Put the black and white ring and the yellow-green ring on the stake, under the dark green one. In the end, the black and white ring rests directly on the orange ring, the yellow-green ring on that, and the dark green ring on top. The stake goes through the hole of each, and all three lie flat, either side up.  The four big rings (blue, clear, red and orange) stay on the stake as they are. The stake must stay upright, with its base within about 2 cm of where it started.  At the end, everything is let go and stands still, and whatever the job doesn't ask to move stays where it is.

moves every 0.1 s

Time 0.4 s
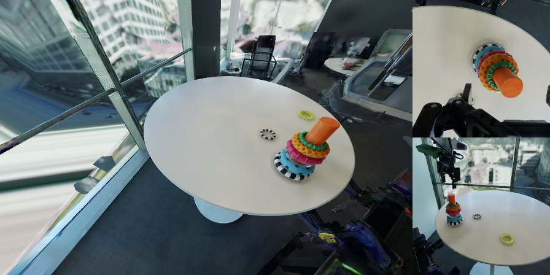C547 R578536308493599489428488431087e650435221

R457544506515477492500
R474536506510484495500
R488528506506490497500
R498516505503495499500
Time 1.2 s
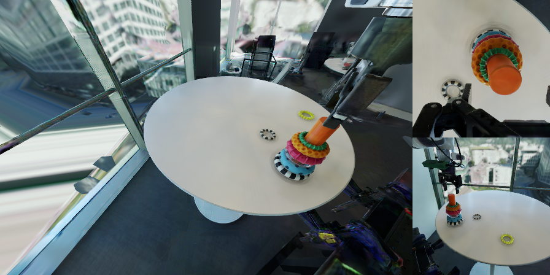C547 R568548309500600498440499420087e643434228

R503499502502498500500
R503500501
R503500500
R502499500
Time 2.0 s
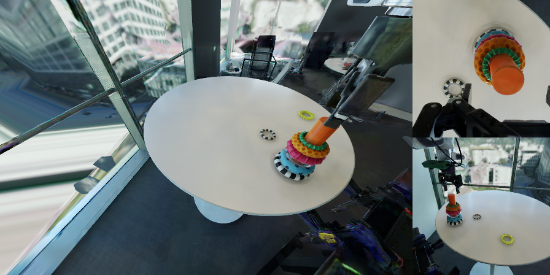C547 R569548309500600500441500419087e644434227

hold
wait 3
R501515499500500500492
R502526498500500500492
R503534497500500500494
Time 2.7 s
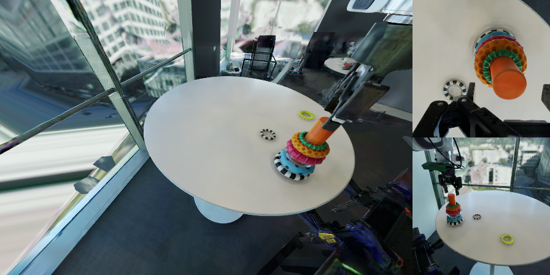C547 R570551309500600501441500419079e643434228

R501528498
R500526499
R499522500
R498520500
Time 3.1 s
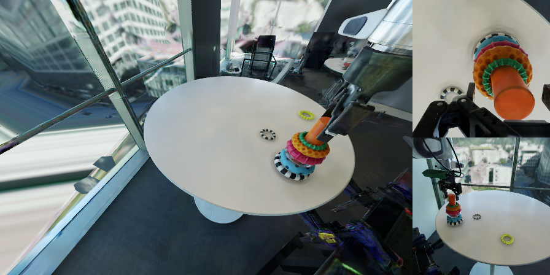C547 R571558308500600501441500419080e642434230

R498519500
R498517501
R498515501
R498514501
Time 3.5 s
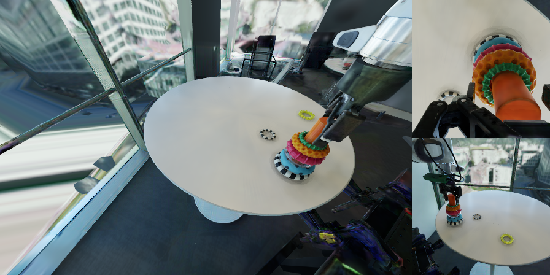C547 R571562308500600501441500419080e640434232

R498513500
R498513500
R498510500
R498508501
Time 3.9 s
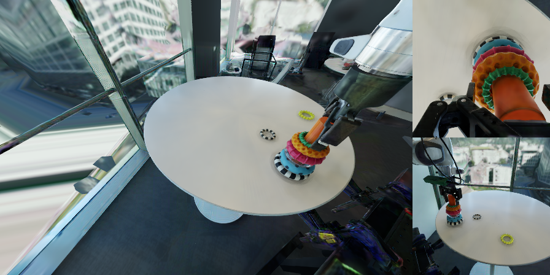C547 R571565308500600501441500419080e639434233

R497505501
R497504501
R497504501
R497504501
R497503501
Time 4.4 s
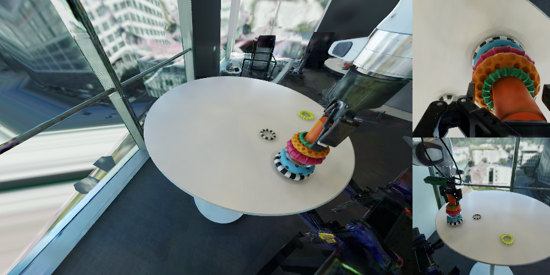C547 R571566308500600501441500419080e639435234

R497502501
R497501501
R497499501
R498499501
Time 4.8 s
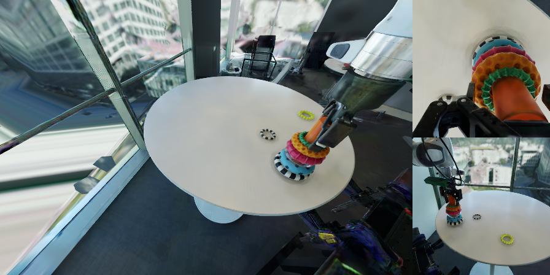C547 R571566308500600501441500419080e638435234

hold
hold
hold
hold
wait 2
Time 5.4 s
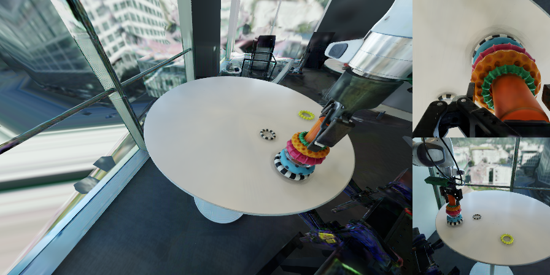C547 R571566308500600501441500419080e638435235

R501499499499500500460
R501499499499500500460
R501500499499500500460
R501500499499500500460
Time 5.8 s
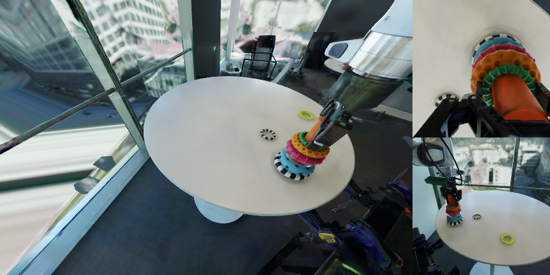C547 R570566308500600501441500419063e638435235

R501500499499500500460
R501500499499500500460
R501500499500500500460
hold
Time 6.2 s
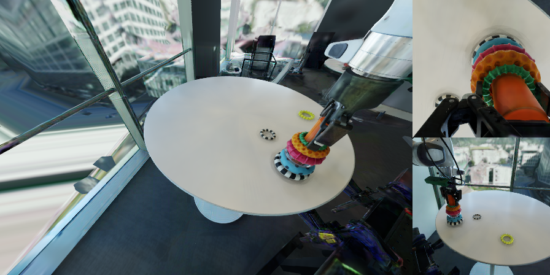C547 R571566308500600500441500419063e638435234

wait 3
R500486500
R500472500
R500454500
R500440500
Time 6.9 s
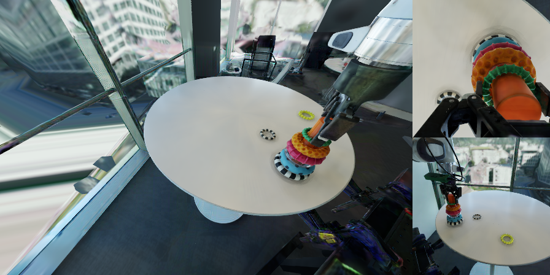C547 R570560308501600499441500419063e640434232

R501433500
R502432499
R504442503
R507453508
